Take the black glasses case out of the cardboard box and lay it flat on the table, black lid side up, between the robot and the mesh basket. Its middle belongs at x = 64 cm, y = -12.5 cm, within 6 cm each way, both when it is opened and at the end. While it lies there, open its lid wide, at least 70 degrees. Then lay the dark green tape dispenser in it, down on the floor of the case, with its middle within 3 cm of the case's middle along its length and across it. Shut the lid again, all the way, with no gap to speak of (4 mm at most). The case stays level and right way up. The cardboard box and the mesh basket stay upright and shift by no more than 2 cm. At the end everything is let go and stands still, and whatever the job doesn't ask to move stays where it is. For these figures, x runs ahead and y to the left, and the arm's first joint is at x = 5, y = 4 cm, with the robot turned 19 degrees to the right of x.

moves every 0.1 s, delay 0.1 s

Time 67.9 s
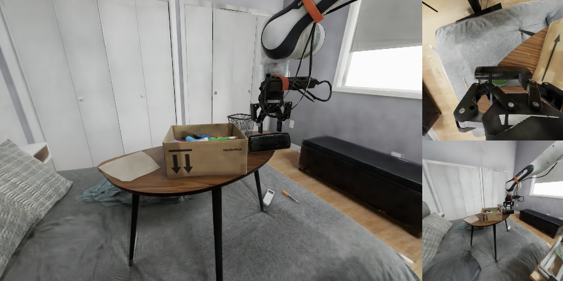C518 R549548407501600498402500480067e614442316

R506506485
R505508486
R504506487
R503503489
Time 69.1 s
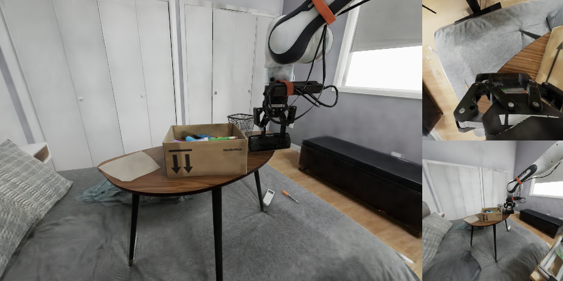C518 R550550403500600500402500481067e617440314

hold
R499501501
R499502502
R499501502
R499501502
R499501502
R499501502
R499501502
R499501502
R499501502
R499501502
hold
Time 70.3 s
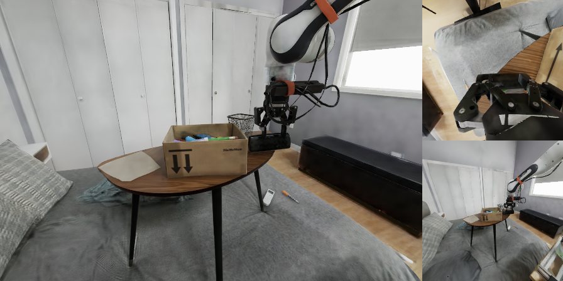C518 R550550402500600500402500481067e618440313

hold
hold
hold
hold
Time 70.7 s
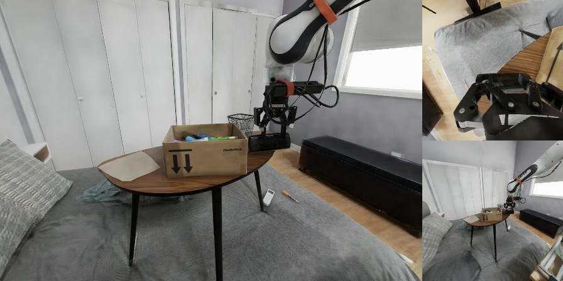C518 R550550403500600500402500481067e617440314

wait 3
R500501504
R499501510
R498502515
R498503519
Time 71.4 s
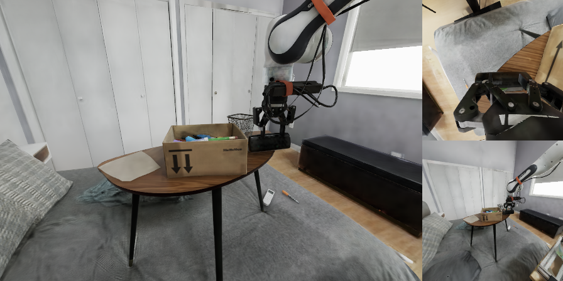C518 R549550405500600501402501482067e616441315

R498504522
R497504523
R497507523
R497510522
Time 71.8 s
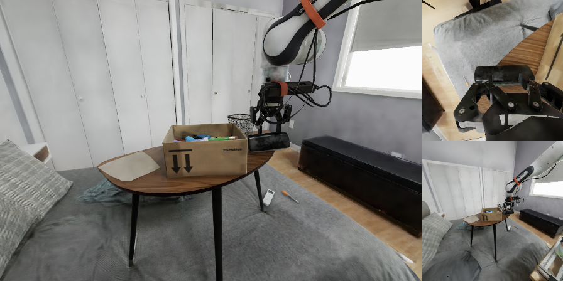C518 R548550411501600502402501482067e613442317

R498513519
R498515516497498500500
R498516512498498500500
R498516508
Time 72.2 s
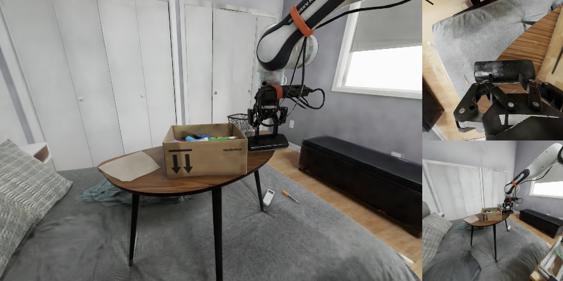C518 R548554416502600502402502482067e609445321

R498512505
R499510504498499502500
R499509502499499503500
R499507502499499503500
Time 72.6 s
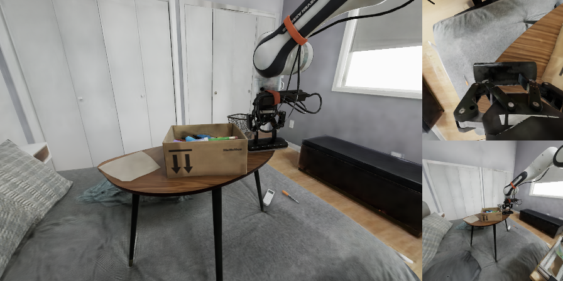C518 R547558417503600501402503482067e606446323

R499508501499499503500
R500509500499499503500
R500508499499499503500
R500506499499499503500
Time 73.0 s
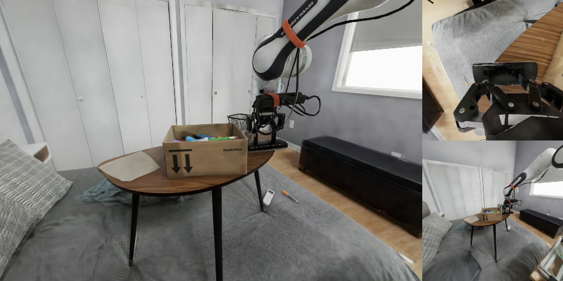C518 R547560417503600501402503482067e606447323

R501505498
R501505498
R501505498
R501505498
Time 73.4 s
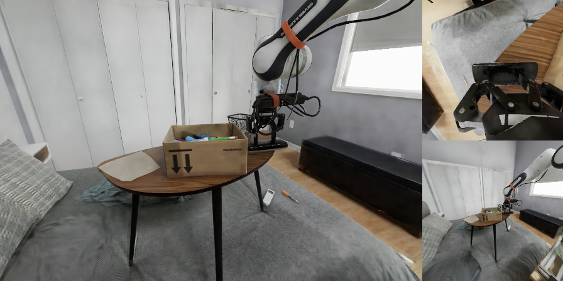C518 R547560417502600501402502481067e606447324

R501505498
R501504498
R502504497
R502504497
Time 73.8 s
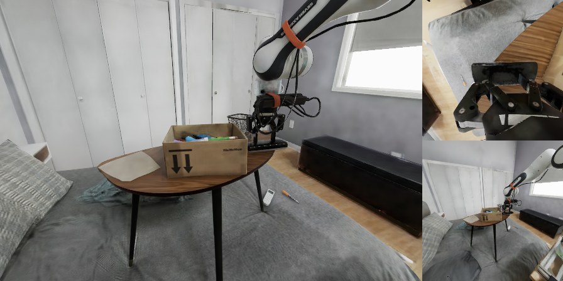C518 R547560418500600501402500481067e606447324

R502492497
R502480497
R501460499500500500511
R501440501500500500511
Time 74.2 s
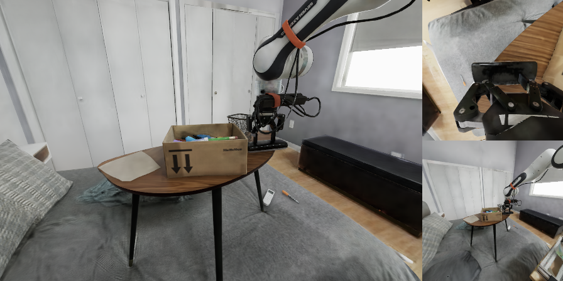C518 R546557418499600501402499481074e607446323

R502425502499500499519
R504418503499500498510
R506438502500501498509
R507461501500501497500
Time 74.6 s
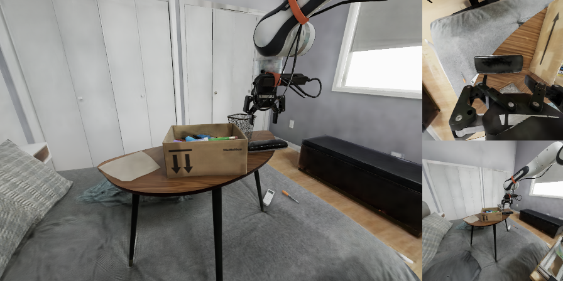C518 R545538419497600501402497480089e610444321

R508482499500501496500
R508493498499501496500
R507494498499501496500
R507494499500501496500
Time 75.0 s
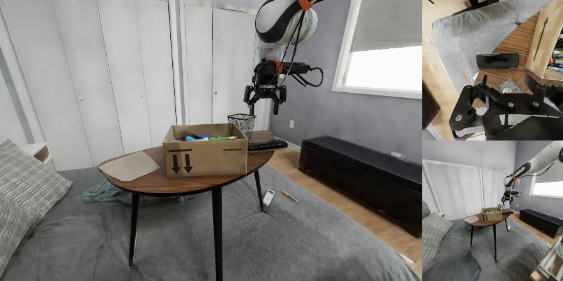C518 R546536419498600500402498479089e611444320

R505494500500502497500
R503494500
R501496500
R500497500
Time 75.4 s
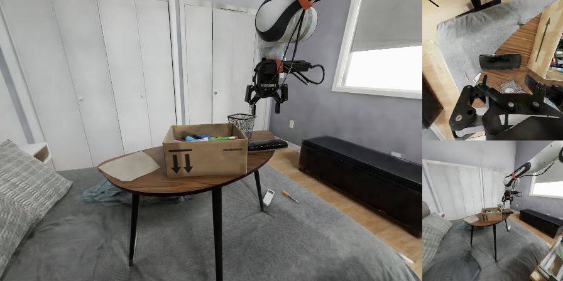C518 R547535419500600500402500481089e611444320

hold
hold
hold
hold
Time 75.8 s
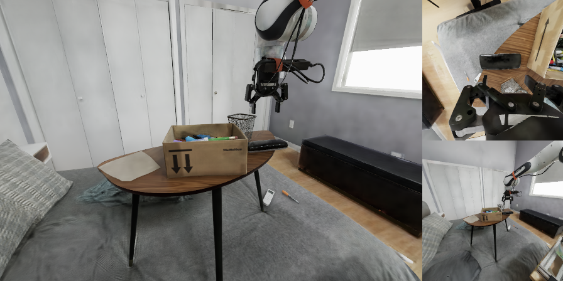C518 R547534419500600500402500481089e611444320

hold
hold
hold
hold
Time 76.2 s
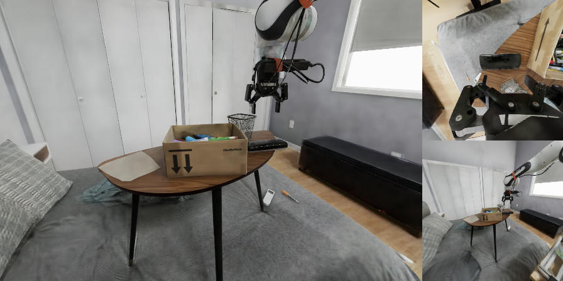C518 R547534419500600500402500481089e611444320

hold
hold
hold
hold
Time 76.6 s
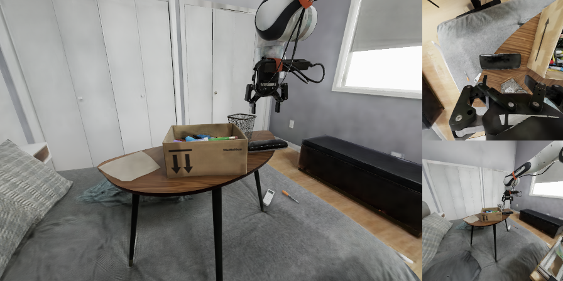C518 R547534419500600500402500481089e611444320

hold
hold
hold
hold
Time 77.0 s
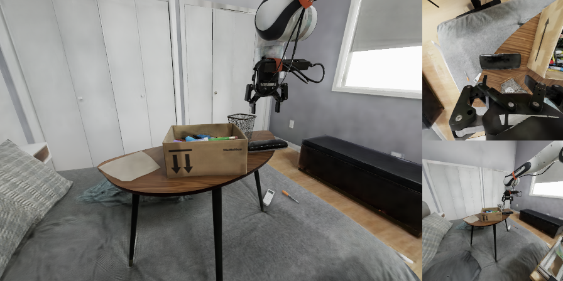C518 R547534419500600500402500481089e611444320

done
